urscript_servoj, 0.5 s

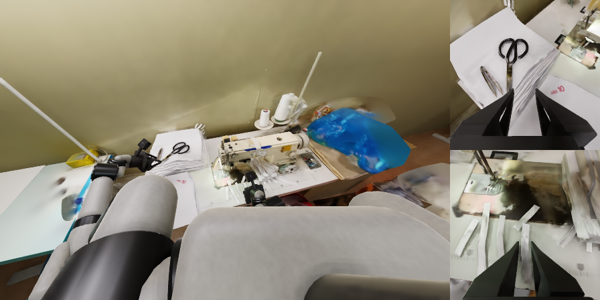R joints 39 23 -23 -133 -6 47 3, 370 -48 16, 62 24 -75, 35 -94 -1, 22. L joints 21 47 35 -107 11 25 -67, 475 433 148, 58 -44 -68, -61 -79 -1, 39. Torso joints 693. Base. Camera 63 61 669, 68 2 -74, 0 -100 -2
servoj([0.6815, 0.3973, -0.4022, -2.3262, -0.1011, 0.8229, 0.0504]) # right
rq_move(194) # right
servoj([0.3686, 0.8227, 0.6178, -1.8737, 0.1898, 0.4348, -1.1664]) # left
rq_move(144) # left
set_torso([0.693])
set_base([0.000, 0.000, 0.0000])

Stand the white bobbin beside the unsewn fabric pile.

servoj([0.6736, 0.4544, -0.2958, -2.4646, -0.0430, 0.9670, -0.0195]) # right
rq_move(191) # right
rq_move(143) # left
set_base([0.000, 0.000, -0.0003])
